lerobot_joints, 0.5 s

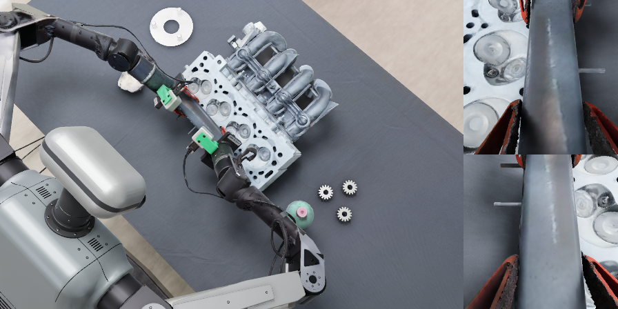R joints 19 145 -54 -55 -51 9, 422 -11 124, 39 64 -66, 90 -12 42, 50. L joints -20 130 -67 3 29 55, 438 113 124, 20 -76 -61, -90 11 -43, 50. Camera 153 -307 1424, 20 18 -96, 69 -73 1
{"right_j1.pos": 19.2, "right_j2.pos": 144.5, "right_j3.pos": -54.5, "right_j4.pos": -55.0, "right_j5.pos": -51.2, "right_j6.pos": 9.2, "right_grip.pos": 52, "left_j1.pos": -20.4, "left_j2.pos": 130.2, "left_j3.pos": -67.4, "left_j4.pos": 2.8, "left_j5.pos": 29.3, "left_j6.pos": 54.6, "left_grip.pos": 52}

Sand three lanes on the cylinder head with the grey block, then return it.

{"right_j1.pos": 19.4, "right_j2.pos": 150.8, "right_j3.pos": -57.7, "right_j4.pos": -56.2, "right_j5.pos": -53.2, "right_j6.pos": 11.2, "right_grip.pos": 9, "left_j1.pos": -20.2, "left_j2.pos": 126.6, "left_j3.pos": -70.3, "left_j4.pos": -6.6, "left_j5.pos": 30.6, "left_j6.pos": 65.9, "left_grip.pos": 8}
